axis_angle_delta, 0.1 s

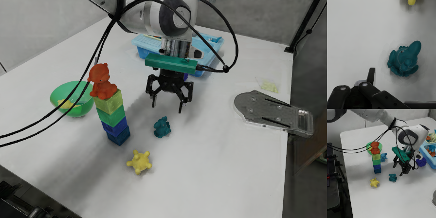R 616 -196 93, -43 -7 -90, -15 99 0, 85. Camera 214 -369 556, 63 29 -72, 43 -90 1

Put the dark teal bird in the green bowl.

position: 0.1 0.2 -3.0; rotation: -0.01 0.28 -0.96 9.8; gripper: 8.5
